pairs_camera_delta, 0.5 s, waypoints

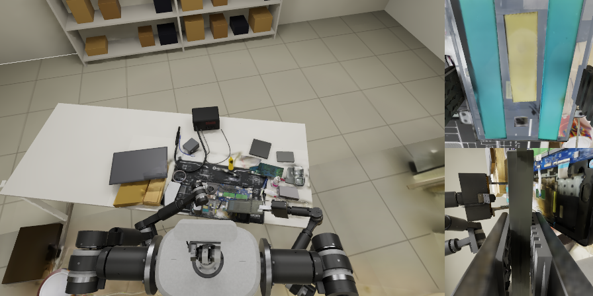R 218 332 1337, -93 0 37, 31 58 76, 9. L -124 340 1413, -1 54 84, -13 83 -54, 72. Camera 1428, 0 -54 -84

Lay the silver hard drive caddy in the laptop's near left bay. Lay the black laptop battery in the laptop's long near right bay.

R: position x=-51 y=-3 z=-19 rotation rx=+1.6 ry=-2.0 rz=+0.6 grip=-9 | L: position x=+0 y=+0 z=+0 rotation rx=-0.1 ry=+0.0 rz=-0.1 grip=-41
